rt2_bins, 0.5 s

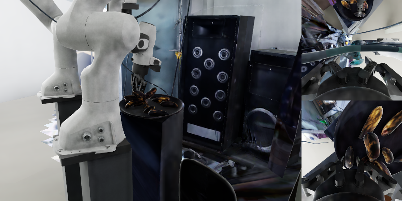R 263 29 44, -13 13 -98, -3 -99 -13, 41. L 321 308 306, -3 0 -100, -100 -2 3, 85. Camera -202 -1058 379, 43 85 -29, 89 -45 0

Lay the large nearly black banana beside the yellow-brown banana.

0 128 128 129 128 129 128 176 128 128 128 128 128 128 0
